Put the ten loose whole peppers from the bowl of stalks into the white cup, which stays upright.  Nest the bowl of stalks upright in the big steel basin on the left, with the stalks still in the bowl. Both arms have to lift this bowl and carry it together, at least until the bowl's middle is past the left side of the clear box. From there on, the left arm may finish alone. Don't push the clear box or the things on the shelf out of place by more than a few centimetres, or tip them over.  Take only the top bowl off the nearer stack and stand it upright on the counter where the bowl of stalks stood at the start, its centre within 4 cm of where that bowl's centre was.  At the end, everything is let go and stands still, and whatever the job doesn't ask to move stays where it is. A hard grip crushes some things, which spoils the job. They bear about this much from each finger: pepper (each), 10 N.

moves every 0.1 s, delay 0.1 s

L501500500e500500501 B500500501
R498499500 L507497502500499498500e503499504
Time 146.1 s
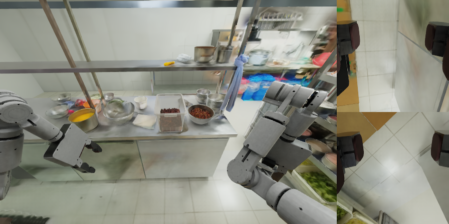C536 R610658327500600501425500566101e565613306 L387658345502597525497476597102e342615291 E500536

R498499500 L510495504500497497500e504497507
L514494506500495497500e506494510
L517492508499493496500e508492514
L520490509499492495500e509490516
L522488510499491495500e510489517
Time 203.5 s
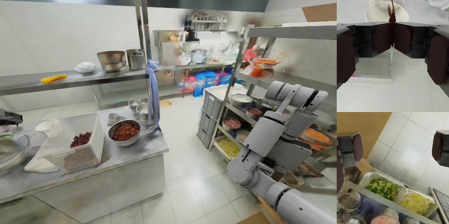C535 R616658326500600501425500567101e572613306 L273614386475571566407502463013e312588252 E500536

L483542568505496502500e510511530
L484550562505496502500e512515528
L487557554504496502500e514518526
L490560545503497503500e515519523
L494558534502497503500e514519519
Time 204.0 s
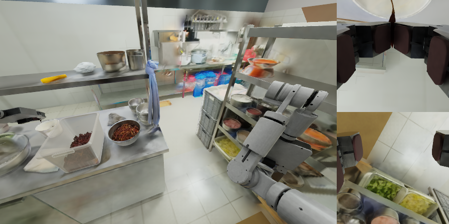C535 R616658326500600501425500567101e572613306 L263635420467562571410502456013e317594265 E500536

L496552524501498502500e513518514
L499541516501499502500e510514510
L500526508e506509505
L501511502e503504502
L500503500
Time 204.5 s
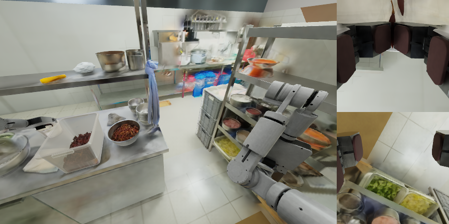C535 R616658326500600501425500567101e572613306 L261655429463559572412501453013e322601271 E500535

hold
hold
hold
hold
L500500500500500500523
L500501500500500500523
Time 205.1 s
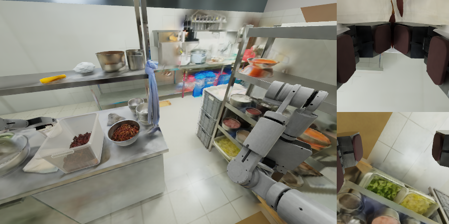C535 R616658326500600501425500567101e572613306 L261655429462559572412500453021e322601271 E500536

L500500500500500500508
L501499499
hold
L500499499500500500509
L500499499
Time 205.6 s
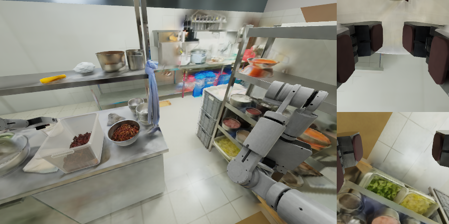C535 R616658326500600501425500567101e572613306 L262655429463559572411500453033e322601271 E500536

L500499499500500500505
L501498497500500500485
L502497496500500500480
L501498497500500500505
hold
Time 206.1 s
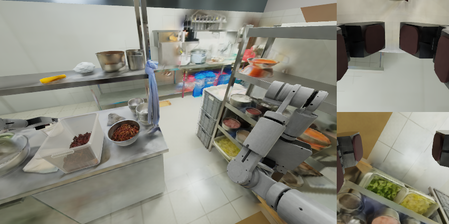C535 R616658326500600501425500567101e572613306 L262654428463559572411500454013e322601270 E500536

hold
hold
hold
hold
hold
